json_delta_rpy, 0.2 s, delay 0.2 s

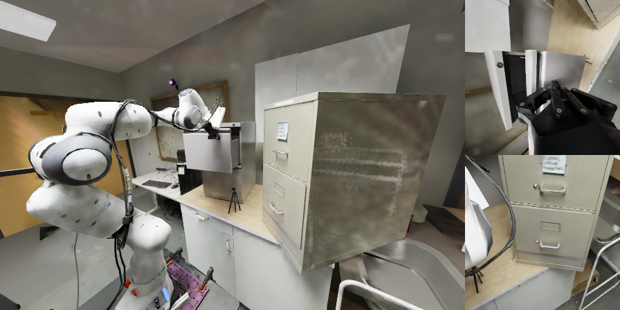R 523 21 592, 73 10 -67, -66 -13 -74, 0. Camera -182 -539 686, 82 53 -23, 53 -84 -4

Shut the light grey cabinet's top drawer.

{"arm": {"position": {"x": 27.1, "y": 4.3, "z": 0.1}, "rotation": {"roll": 0.0, "pitch": -0.6, "yaw": 0.0}}}
